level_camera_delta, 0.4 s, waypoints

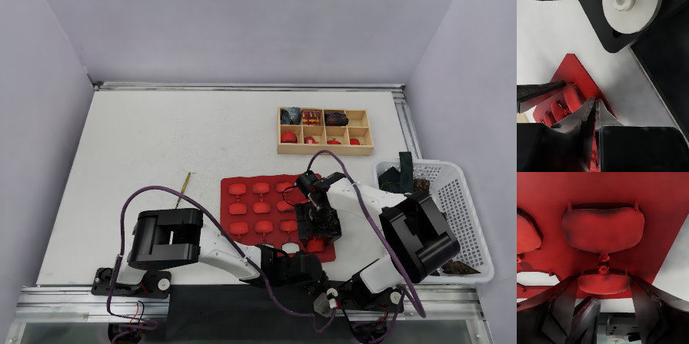R 176 928 318, 1 100 -2, 100 0 6, 53. L 163 927 260, 68 70 21, -51 66 -55, 0. Camera 944, 1 86 51, 100 -1 0

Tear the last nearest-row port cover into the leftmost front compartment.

R499437502501500501487 L481524499500501510500
